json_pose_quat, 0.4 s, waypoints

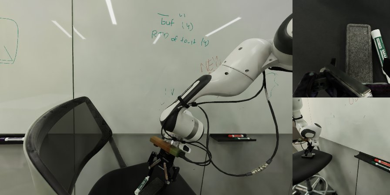R 519 322 -68, -18 44 -88, 89 46 5, 81. Camera 109 550 369, 93 -34 -13, -33 -94 7
{"arm": {"position": [0.519, 0.322, -0.068], "rotation": [0.197, -0.497, -0.832, -0.149], "gripper": 0.081}}

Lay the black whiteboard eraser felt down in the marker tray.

{"arm": {"position": [0.517, 0.339, -0.098], "rotation": [0.213, -0.506, -0.820, -0.162]}}
